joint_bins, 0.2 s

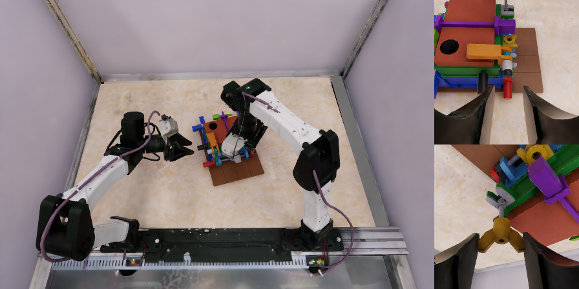R joints 37 112 109 -90 2 -113, 321 -110 164, -2 -2 -100, 51 86 -3, 49. L joints -13 71 41 0 60 25, 270 96 180, 22 -94 -25, -97 -24 6, 32. Camera -159 -17 945, 49 3 -87, 0 -100 -3

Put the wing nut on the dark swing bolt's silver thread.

128 127 125 130 128 128 22 128 128 128 128 128 128 97
